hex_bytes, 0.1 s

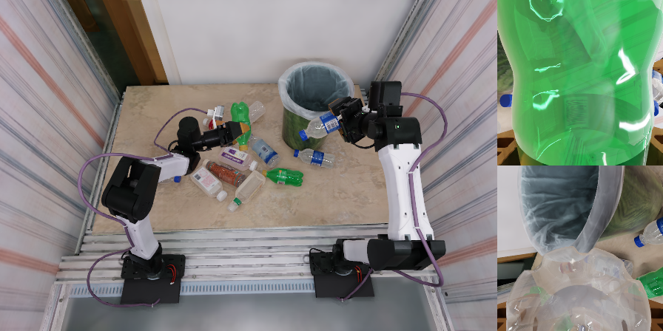R 251 624 504, -27 67 69, 46 72 -52, 52. L -12 741 543, 96 1 28, 12 -92 -38, 57. Camera 969, 0 87 49, 100 0 0

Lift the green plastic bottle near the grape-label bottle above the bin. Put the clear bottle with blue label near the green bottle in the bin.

8EA6FB85483887A6C8DF780488589C6DB7E087ED1F
